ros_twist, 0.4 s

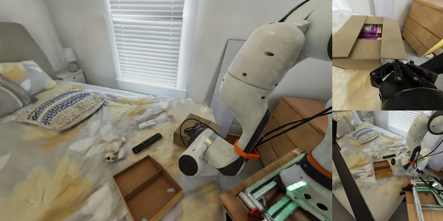R 330 208 42, 38 -69 -61, -87 -50 2, 0. Camera 26 615 624, 74 -36 -56, -42 -91 4

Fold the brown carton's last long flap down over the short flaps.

twist: {linear: {x: 0.023, y: 0.016, z: 0.155}, angular: {x: 0.00, y: 0.00, z: 0.00}}
gripper: {position: 0.000}
